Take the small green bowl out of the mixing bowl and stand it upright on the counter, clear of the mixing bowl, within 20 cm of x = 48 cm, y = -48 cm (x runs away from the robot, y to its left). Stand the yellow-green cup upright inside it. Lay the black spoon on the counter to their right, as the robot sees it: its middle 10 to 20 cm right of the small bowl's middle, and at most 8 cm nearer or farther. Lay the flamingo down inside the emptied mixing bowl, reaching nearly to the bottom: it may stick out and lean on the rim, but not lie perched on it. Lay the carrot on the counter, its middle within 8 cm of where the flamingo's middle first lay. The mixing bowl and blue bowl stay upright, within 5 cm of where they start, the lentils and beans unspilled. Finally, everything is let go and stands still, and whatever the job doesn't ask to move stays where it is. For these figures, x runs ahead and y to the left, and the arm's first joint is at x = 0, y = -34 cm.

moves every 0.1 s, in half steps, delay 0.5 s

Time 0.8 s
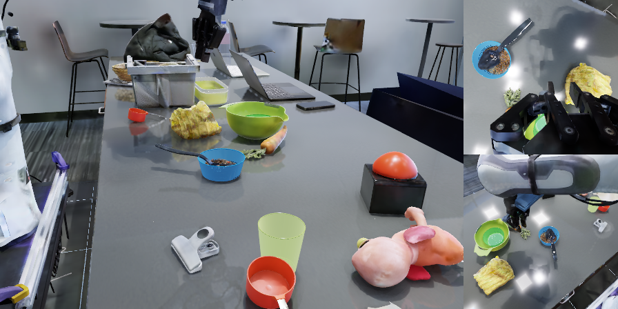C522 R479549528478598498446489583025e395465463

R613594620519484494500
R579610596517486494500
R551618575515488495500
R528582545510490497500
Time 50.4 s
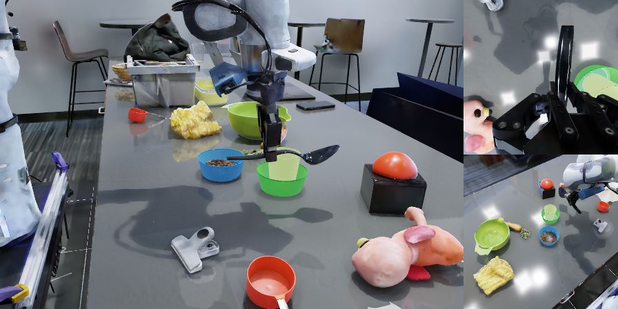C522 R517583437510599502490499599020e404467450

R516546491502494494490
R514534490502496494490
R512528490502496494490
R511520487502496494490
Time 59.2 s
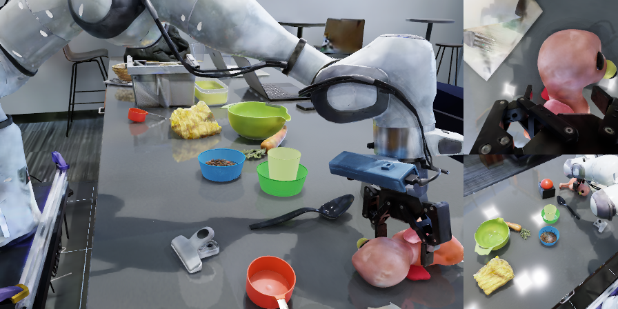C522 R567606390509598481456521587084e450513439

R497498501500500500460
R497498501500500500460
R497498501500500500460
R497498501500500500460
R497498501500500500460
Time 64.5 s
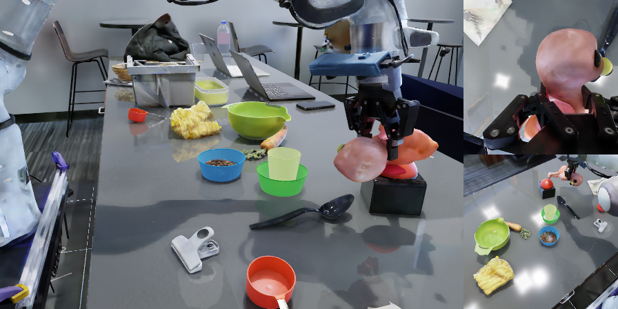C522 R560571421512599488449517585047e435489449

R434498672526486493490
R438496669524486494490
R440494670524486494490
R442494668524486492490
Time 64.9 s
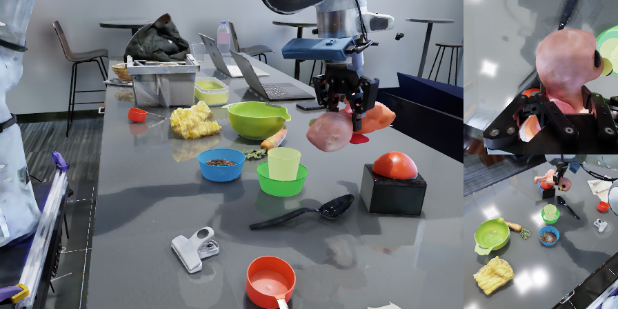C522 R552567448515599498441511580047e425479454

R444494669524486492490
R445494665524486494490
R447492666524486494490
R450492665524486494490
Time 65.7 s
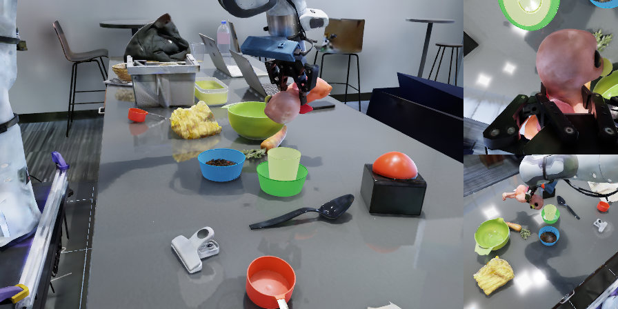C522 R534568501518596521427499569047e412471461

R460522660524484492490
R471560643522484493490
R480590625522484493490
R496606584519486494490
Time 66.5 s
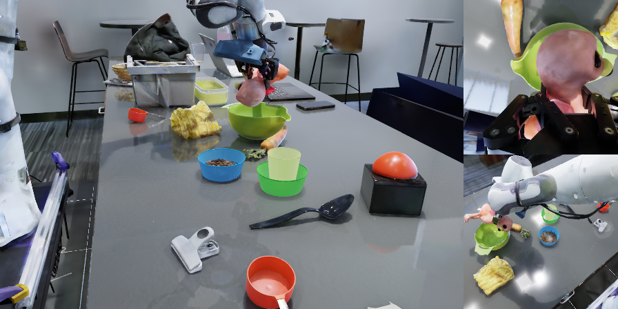C522 R516573553518589543416491554047e411473469

R522538504510498497490
R521528506507500498490
R521522508507500498490
R519514507507500498490
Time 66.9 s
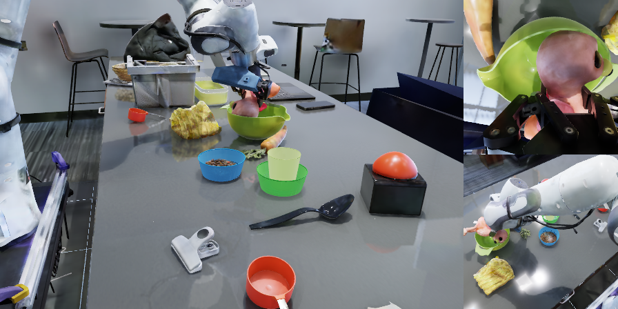C522 R514589559517586547413490549047e418478473

R519508507507500498490
R519504507507500498490
R519504507507500498490
R519502507507500498490
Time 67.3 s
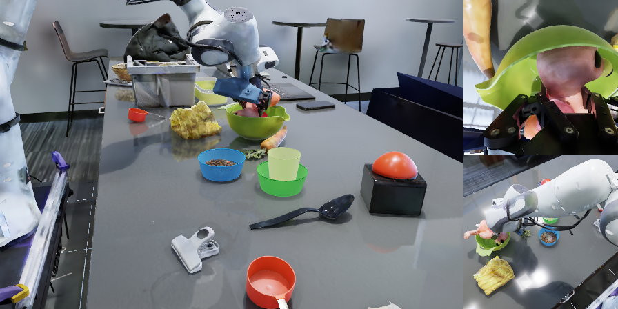C522 R515594559517586548413490548047e421480474

R519502505507500498490
R519502505
R517502506
R512500507
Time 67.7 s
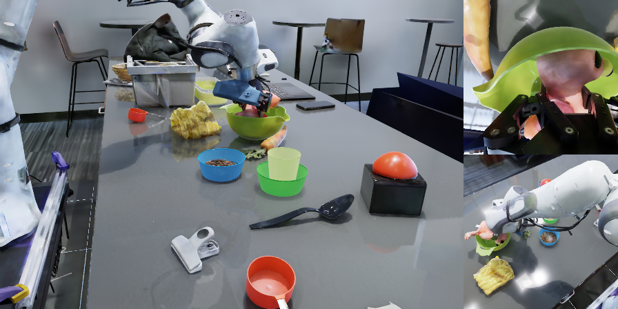C522 R514595559517586548413490548046e421481474

R506498507
R502496505
R499496502
hold
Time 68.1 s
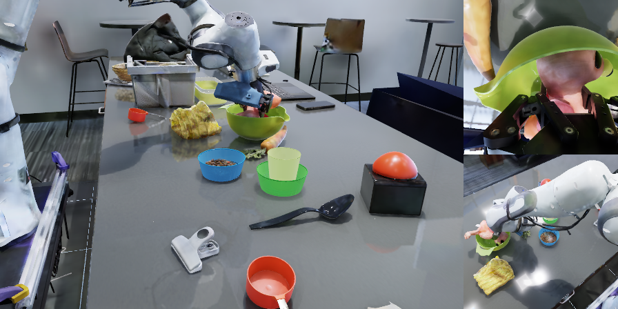C522 R516596559517585550413489548046e422481474

hold
hold
hold
hold
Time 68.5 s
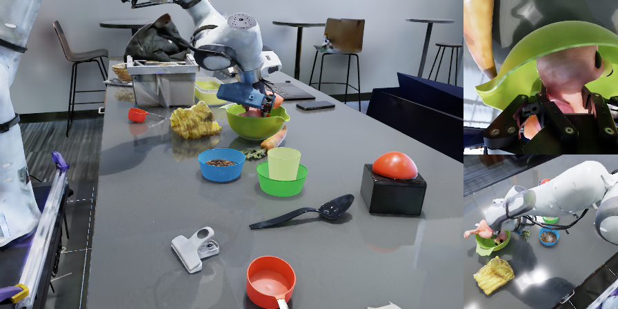C522 R517596560517584551413489548046e423482474

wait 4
R496498499499500502523
R497498497499500502524
R497498497499500502524
R497498497499500502517
R496498499499500502509
R497500497
R496500499
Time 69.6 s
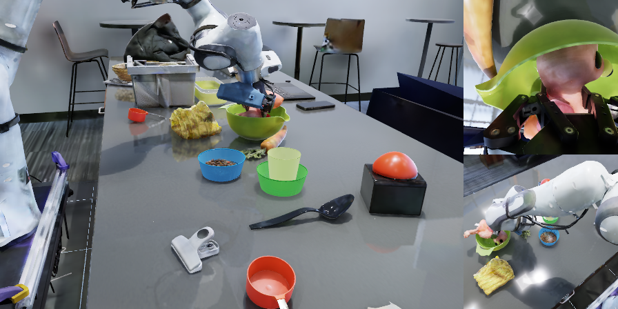C522 R517596560517584551413489548049e423482474

R494502498
R494502498
R496502499
hold
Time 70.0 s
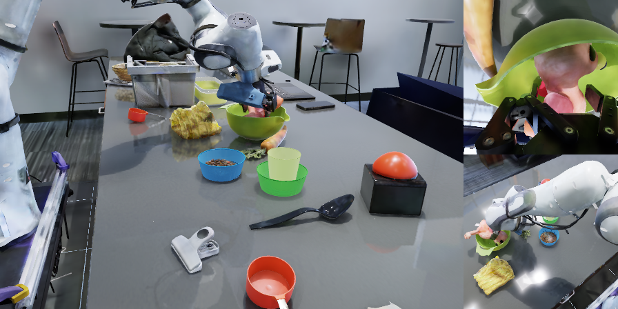C522 R517595560518584551413489548070e423482474

hold
hold
hold
R493468480
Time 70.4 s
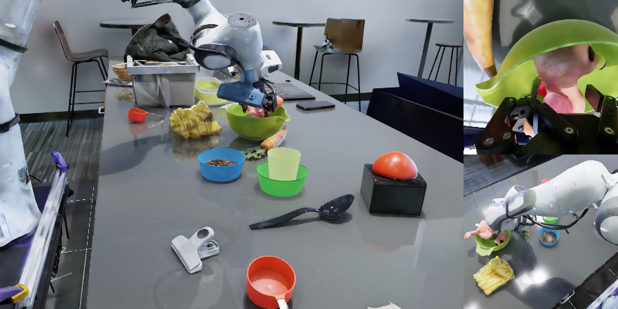C522 R517595560517584551413489548070e423482474

R486436458498502499500
R487414411493506502500
R486404373489510502500
R494428335484512502500
R500460314481512504500
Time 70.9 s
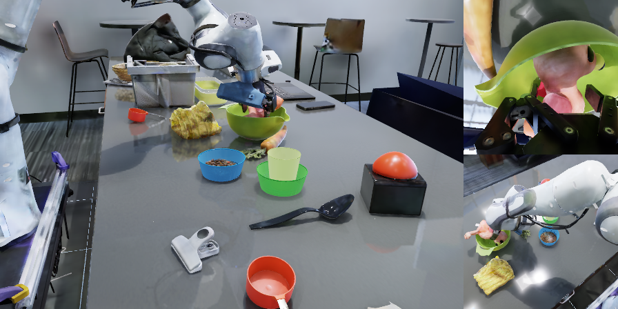C522 R517595560517584551413488548070e422481473

R507492308481512506500
R512512312481512506500
R515554382484510502500
R519588451489504502500
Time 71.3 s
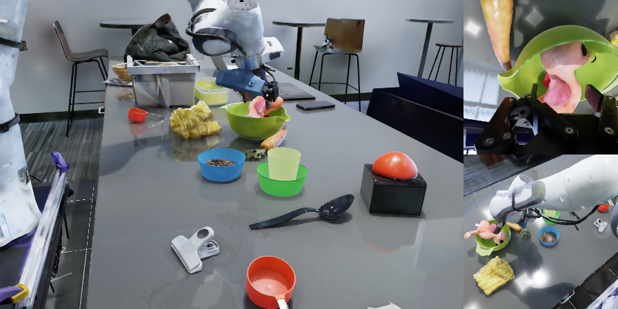C522 R517584549518585549415489551070e416475469

R511578500492500499500
R515558516495498496500
R518534515496498494500
R520514510498498495500
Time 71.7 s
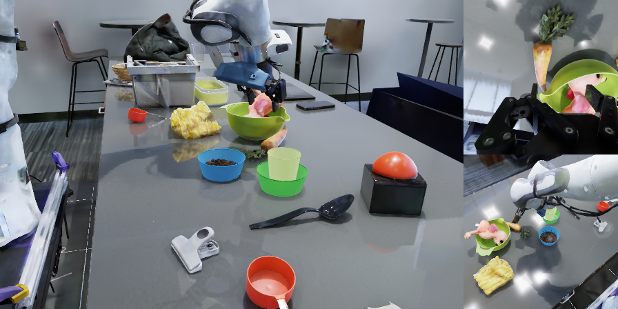C522 R520580521519589540419491558070e409470463

R521506508498498493500
R521506506498498493500
R519506507
R516508504
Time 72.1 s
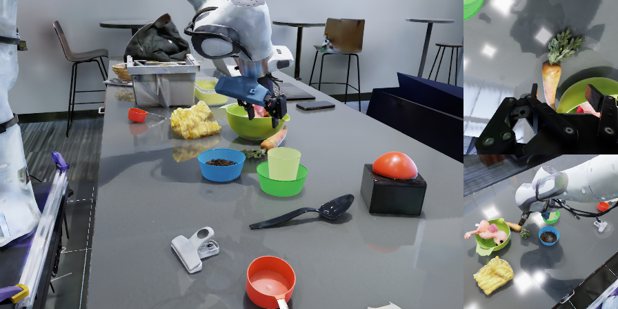C522 R519589517517591537421490560070e412471463

R513506501
R509504499
R505502498
hold
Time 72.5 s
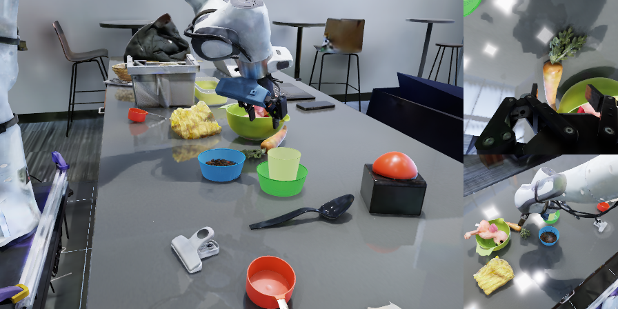C522 R520590518519591537420492560070e412472463

hold
R496498500
R496498500
R496498500
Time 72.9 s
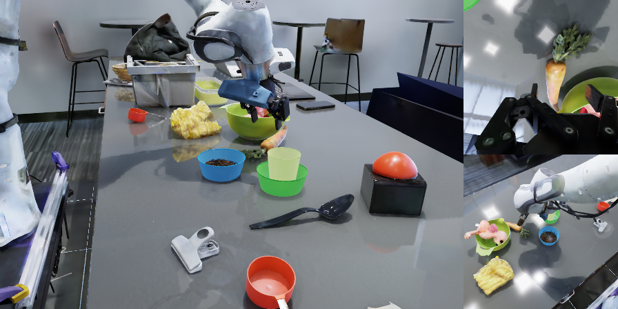C522 R522591518519591537420493560070e414473463

R496498499
R496498499
R496498499
R496498499
R505530510504502506486
R514560525510506514486
R519578533510506512489
R526586540509504510500
R526576538506504507500
R525560535506504502500
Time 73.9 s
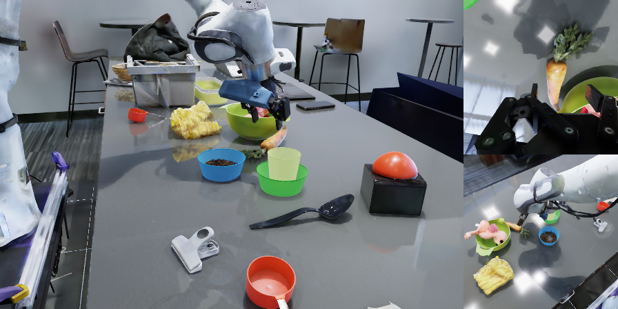C522 R522591518519591537420493560068e415473463

R523542530506504500500
R518530526506502500500
R516518521
R513510516
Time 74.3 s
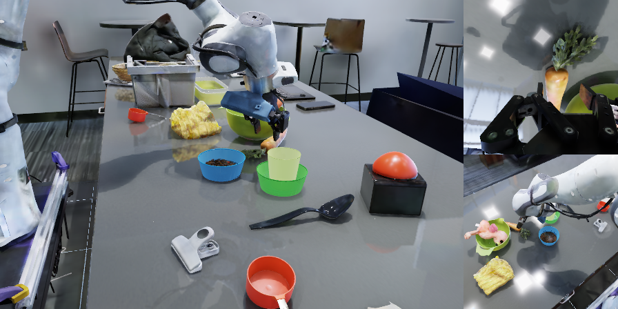C522 R522600521515591538421488560055e421477464

R510506512
R508506512
R506506511
R505506508
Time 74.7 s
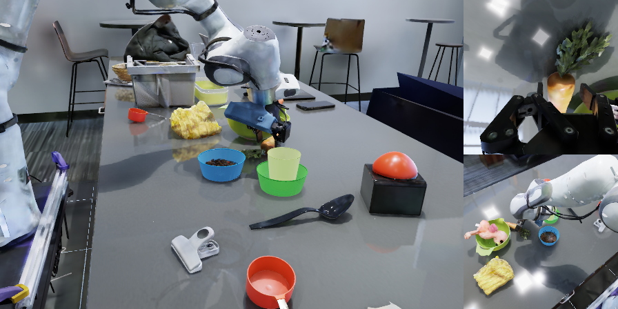C522 R524607524514591538421487560055e426481466

R504506506
R503502503
hold
hold
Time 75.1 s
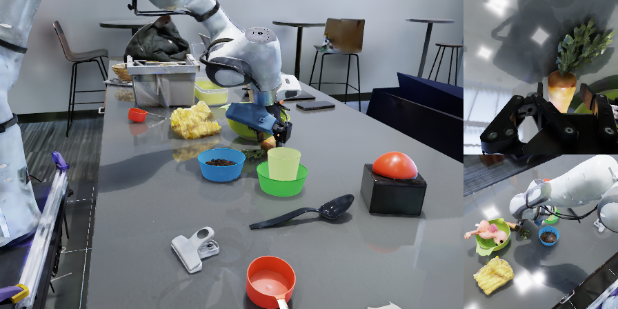C522 R525607525515591539422486561055e427482466

hold
hold
hold
hold
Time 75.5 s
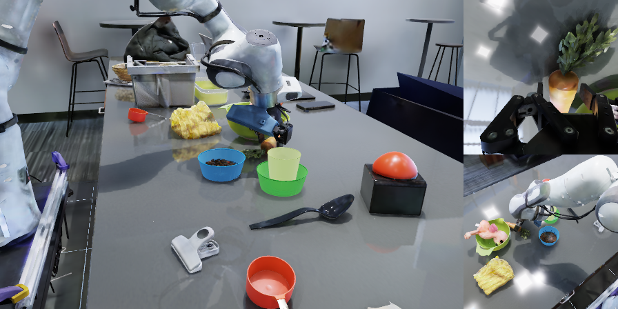C522 R526608525515590540422486561055e427483466

hold
R499500497498502499460
R499498497498502499460
R497500497498500499460
R497500497499500502460
R495500496499500502463
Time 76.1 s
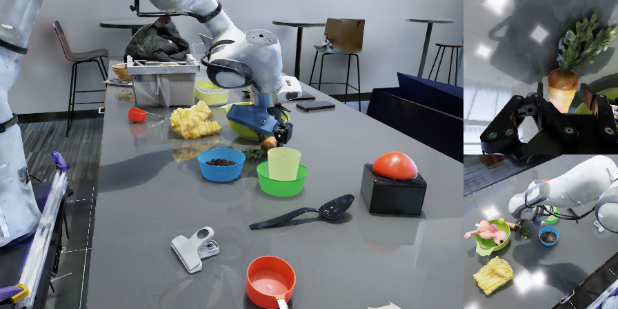C522 R526608526515590540422486561055e427483466

R495500496499500502463
R495500496499500502463
R495500496
R495500496
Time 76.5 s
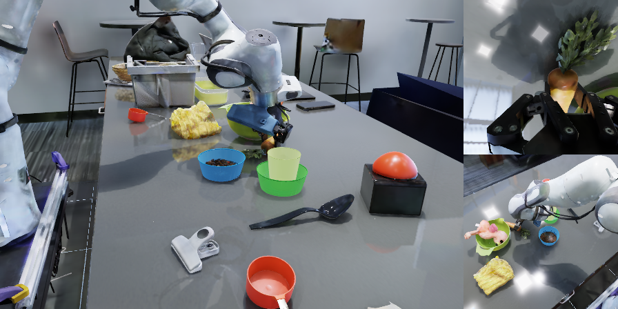C522 R526608526516590540422486561037e427483467

R494500498
R494500498
R494500500
R494500500
R494500500
R496500500
hold
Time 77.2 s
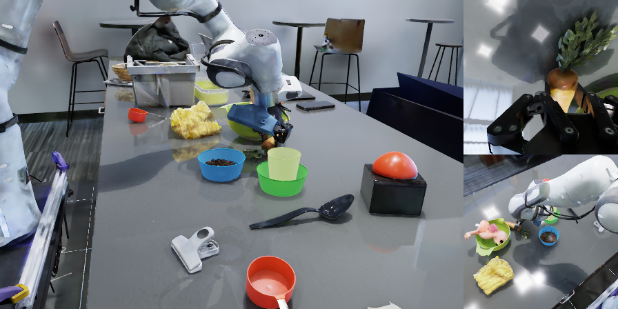C522 R526608525516590540422487561036e427483467

hold
hold
R501492492500524500490
R504484484500546500490
R511456461499542497490
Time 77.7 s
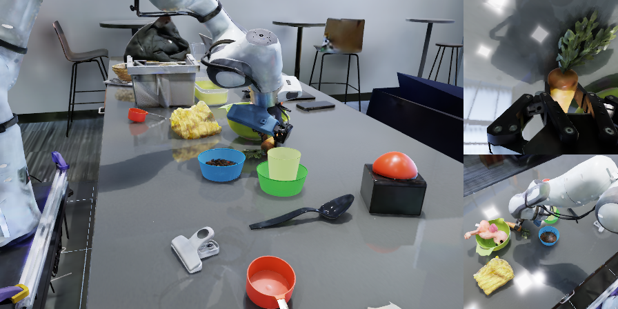C522 R526608525515590540422486561036e427483467

R516428446500530496490
R525394418500516496490
R534372393500510496490
R532378384
R532390384
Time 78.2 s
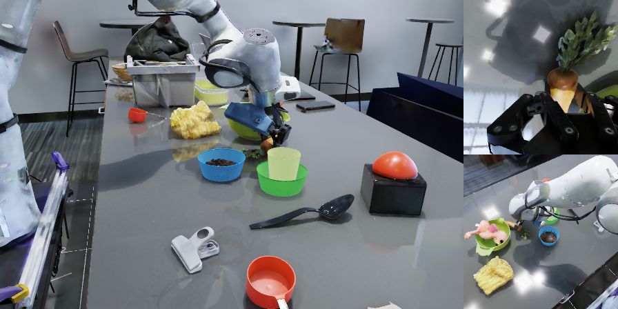C522 R526607524517591538429485569036e426482467

R519430422
R511466461
R505490491499494497490
R505502504499494497490
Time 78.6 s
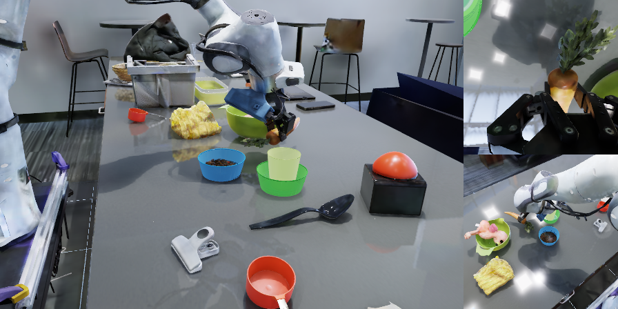C522 R530592511522591536437485576036e419476464

R507502505497494497490
R509500505498494495490
R511498504500494496490
R512498502
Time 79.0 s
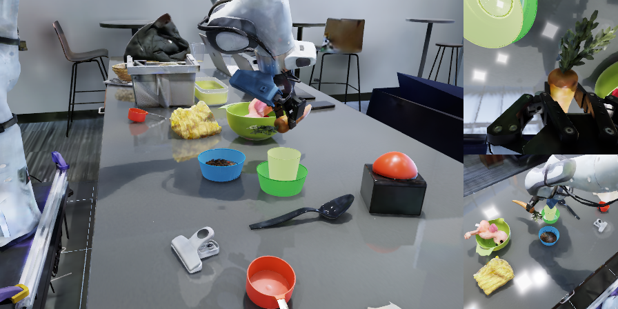C522 R532583500523591536439485577036e414472459

R513498499
R513498499
R513498499
R511500500
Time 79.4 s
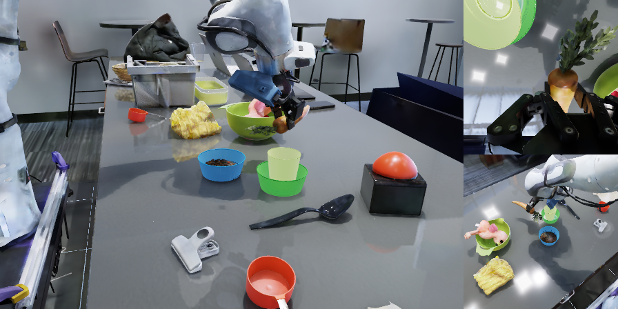C522 R531583501522591536437485576036e414472459

R507502503
R505504504
R503504503
hold
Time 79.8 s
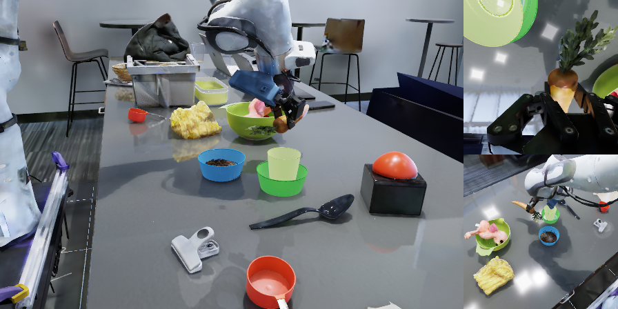C522 R532583501522591536436486575036e414472459

hold
hold
hold
hold
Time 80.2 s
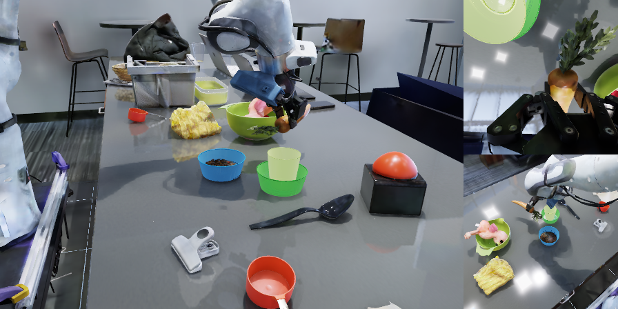C522 R533583501523591536436486575036e414472459

R511484466500504500490
R523472429
R537460381500506500490
R543454349501506503490
R544458333
R544466333501504503490
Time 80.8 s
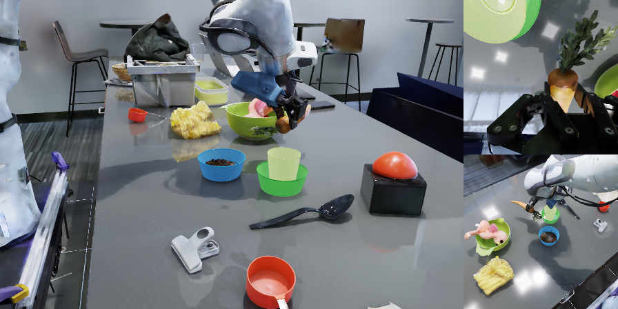C522 R533583501523591536436486576036e415472459

R547480338501504503490
R551496344501504503490
R555504345502504505490
R559508345502504505490
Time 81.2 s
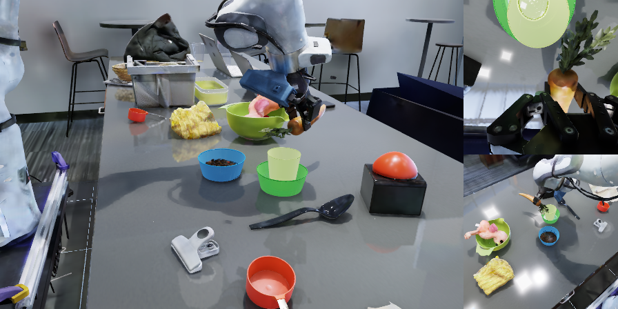C522 R540579484526590534439488578036e416473455

R562506342503504503490
R564504343
R566504343503502503490
R567504341503502503490
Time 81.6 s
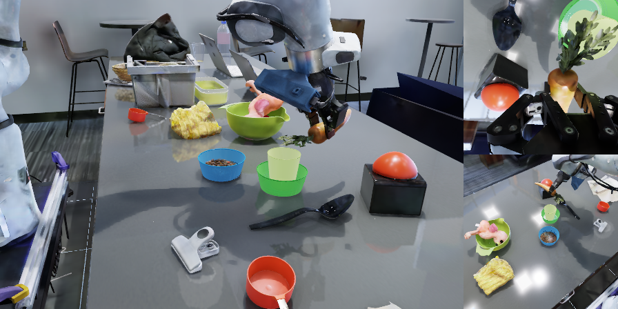C522 R547575457528590533442489581036e418474449

R568520344503504503490
R570536345
R562578372503504503490
R554612397
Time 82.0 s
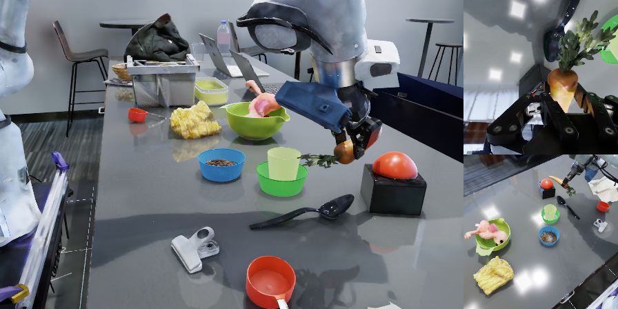C522 R556575428529590532445488583036e427482440

R541626443
R529622479501500503490
R523596502
R519570507
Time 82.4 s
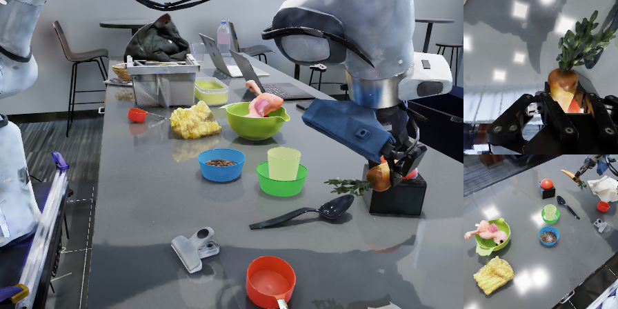C522 R562577406530590531448488585036e435492432

R514546508
R511534504
R509526504
R509522505
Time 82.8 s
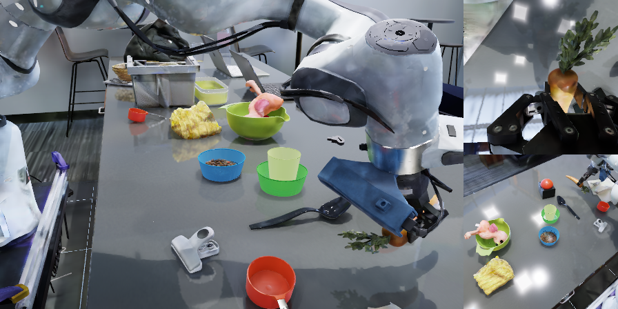C522 R566596394529590532450486586036e443506425

R509514505
R509508505
R507502505
R507500505
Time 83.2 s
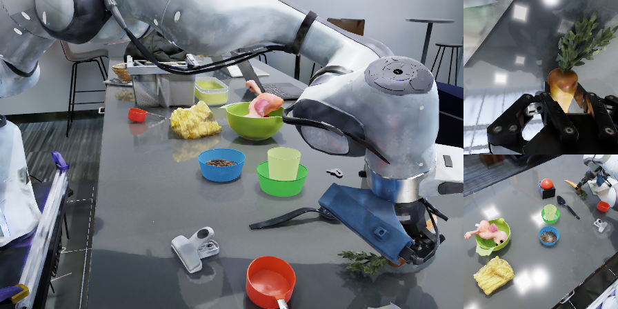C522 R567605395529590532450486586036e445511424

R507500505
R507500505
R504502506
R502502505
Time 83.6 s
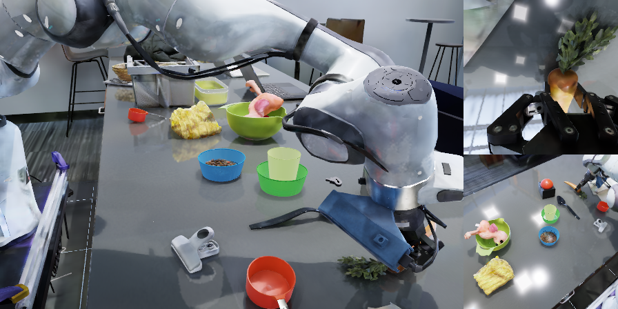C522 R568607395529590531450486586036e446512424

R501502503
hold
hold
hold
hold
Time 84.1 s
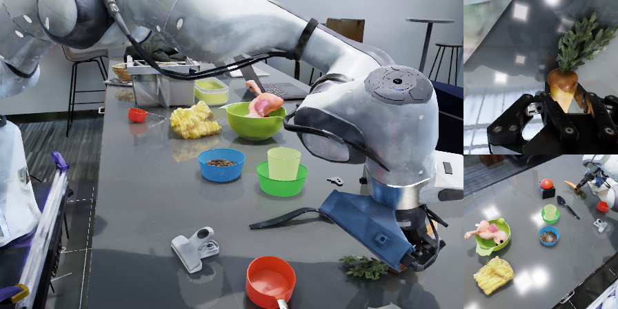C522 R568607395530590532450486585036e446513424

R498500499500500500523
R498500499500500500523
R498500499500500500523
R499500497500500500517
R498500499499500502509
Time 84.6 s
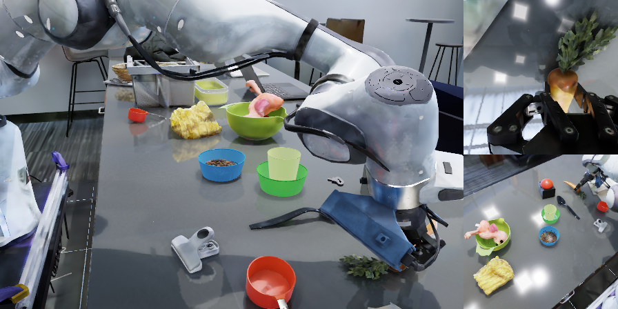C522 R568607396530590532450487585036e446513424

hold
hold
hold
hold
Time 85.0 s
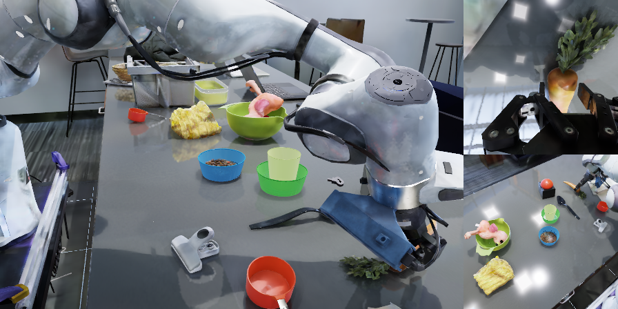C522 R569607396530590532450487585059e446513424

R490474492
R481450482
R464414476
R447382477
R427366489
R407362503
R399380519504498506500
R395400528504498506500
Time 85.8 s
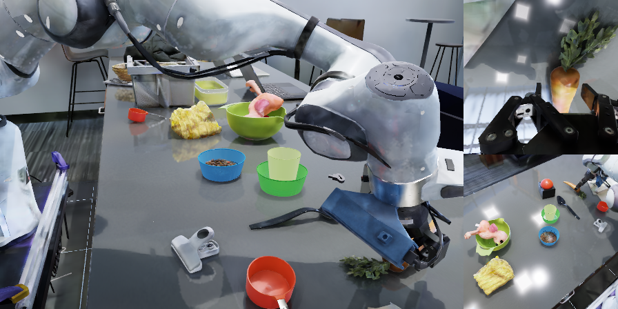C522 R569605394530590530450488586060e445512424

R412440529502498507500
R429474524502496507500
R443496519500496506500
R456508515500496506500
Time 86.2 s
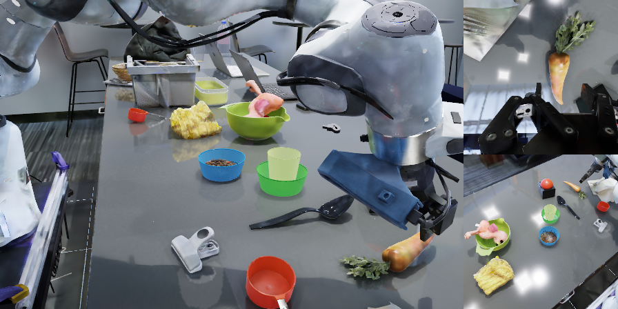C522 R565586390532590530450489586060e440502424

R463508512500496506500
R468504511498496506500
R473500509
R479498509
